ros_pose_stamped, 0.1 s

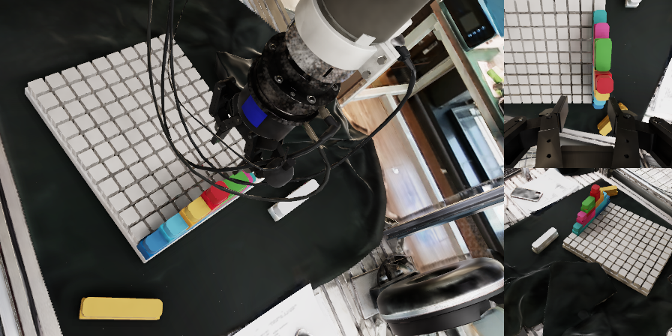R 616 -98 270, 1 0 -100, 97 25 1, 49. Camera 775 -386 768, -21 52 -83, 40 82 41
pose: {position: {x: 0.6159, y: -0.0979, z: 0.2705}, orientation: {x: 0.612, y: 0.791, z: 0.002, w: 0.003}}
gripper: {position: 0.0488}

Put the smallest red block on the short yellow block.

finished: true
